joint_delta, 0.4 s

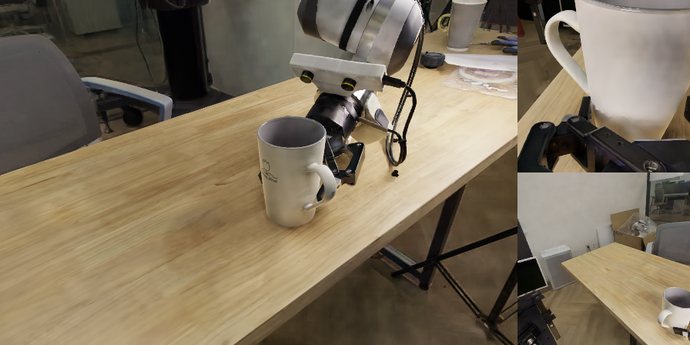R joints -30 73 -3 -75 43 87 20, 483 -94 32, -22 91 -35, 97 23 0, 84. Camera 209 195 332, 63 -54 -56, -68 -74 -5

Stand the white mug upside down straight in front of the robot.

R505488498474497511493500
